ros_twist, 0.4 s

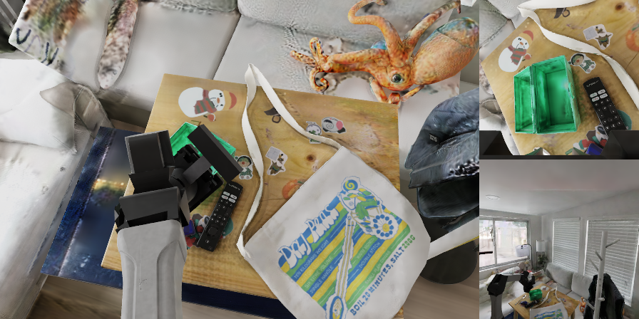R 353 182 124, 61 1 -79, -43 -83 -35, 35. Camera 150 0 750, 42 14 -90, 31 -95 0

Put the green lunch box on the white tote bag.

twist: {linear: {x: 0.076, y: 0.039, z: -0.030}, angular: {x: -0.47, y: 0.41, z: 0.30}}
gripper: {position: 0.036}
